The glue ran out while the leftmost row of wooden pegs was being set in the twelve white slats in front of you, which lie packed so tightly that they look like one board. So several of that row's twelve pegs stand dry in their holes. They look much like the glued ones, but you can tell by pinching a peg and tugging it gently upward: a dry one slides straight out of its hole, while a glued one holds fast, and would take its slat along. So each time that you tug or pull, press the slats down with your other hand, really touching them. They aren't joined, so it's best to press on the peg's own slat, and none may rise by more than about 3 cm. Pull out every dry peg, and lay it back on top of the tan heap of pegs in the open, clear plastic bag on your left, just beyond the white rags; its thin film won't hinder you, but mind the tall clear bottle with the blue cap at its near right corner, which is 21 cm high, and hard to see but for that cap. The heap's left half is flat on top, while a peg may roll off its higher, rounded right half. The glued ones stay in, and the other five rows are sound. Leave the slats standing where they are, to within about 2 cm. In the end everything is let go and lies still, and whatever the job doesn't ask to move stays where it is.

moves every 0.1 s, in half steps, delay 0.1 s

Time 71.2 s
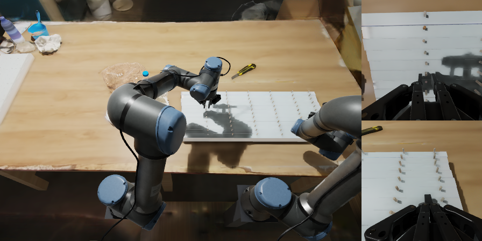C559 R680749409501570571600500498000 L535743418500600500600500498019

hold
R500498500 L500506500
R500494500 L500512500
R498494506 L500514500
R501496513 L498512499
R500496516 L498510499
R500498515 L499510498
R499498512 L500508500
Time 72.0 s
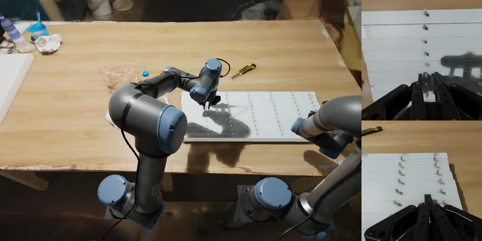C559 R680748411501571571600500498000 L535746418500600500600500498019

R501500513 L500508500
R501500513 L500506500
R501500511 L500504500
R500498508 L498506499
R500498508 L498506499
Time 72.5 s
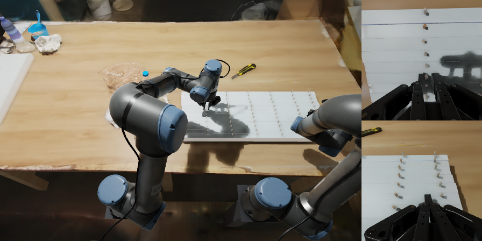C559 R680748413501571571600500498000 L535747418500600500600500498019

R500498508 L500504500
R500500508 L500502500
R500500508 L500504500
R500500508
R500498508 L500504500
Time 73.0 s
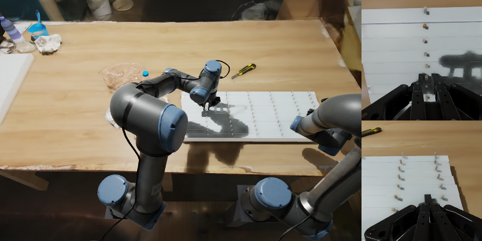C559 R680749414501571571600500498000 L535748418500600500600500498019

R500498508 L500504500
R500498506
R501500504 L499504498
R499504502 L499504498
L500504500
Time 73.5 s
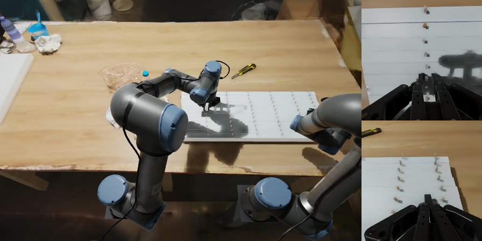C559 R680749415501571571600500498000 L535749418500600500600500498019

L500502500500500500492
R499504502 L500500500500500500492
L500498500500500500492
hold
hold
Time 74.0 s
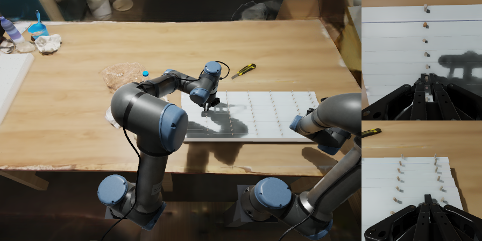C559 R680749416501570571600500498000 L535749418500600500600500498011

hold
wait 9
L500500500500500500488
L500500500500500500488
L500498500500500500488
L500494500500500500493
